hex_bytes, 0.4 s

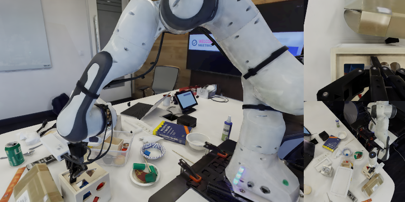R -283 490 485, -17 97 -17, -77 -2 64, 0. Camera 635, 1 33 94, 100 -3 0

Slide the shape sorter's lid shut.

83085170980180D80E89F
